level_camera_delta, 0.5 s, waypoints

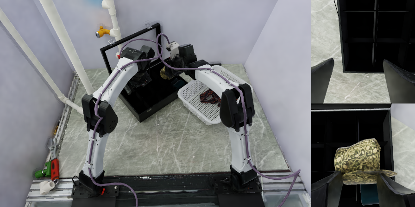R 64 688 696, -49 55 68, 81 0 59, 51. L -113 670 562, -31 87 38, 79 2 61, 80. Camera 851, -2 82 57, 100 2 0

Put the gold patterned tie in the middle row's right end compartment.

R512512516492498493478 L502496500501501499501
